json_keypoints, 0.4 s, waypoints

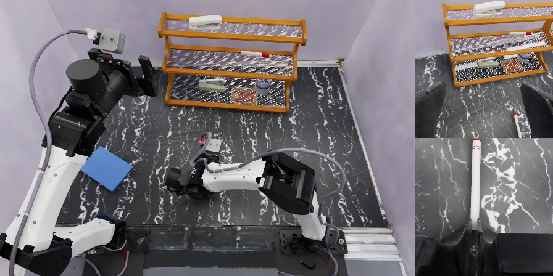R 233 10 39, 79 -21 -57, -22 -97 5, 9. L 324 176 428, 93 -34 -11, -33 -94 12, 92. Camera -189 4 946, 52 2 -86, 1 -100 -2
{"right": {"points": [137.4, 34.9, 107.7, 235.9, 23.7, 38.6, 229.5, -4.5, 40.1]}, "left": {"points": [211.8, 217.2, 441.2, 305.6, 124.0, 435.0, 342.2, 228.8, 421.6]}}

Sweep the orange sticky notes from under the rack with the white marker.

{"right": {"points": [183.4, -13.0, 139.1, 286.1, -11.6, 76.1, 284.1, -31.5, 75.7]}, "left": {"points": [211.7, 217.3, 441.3, 305.5, 124.0, 435.3, 342.1, 228.8, 421.8]}}
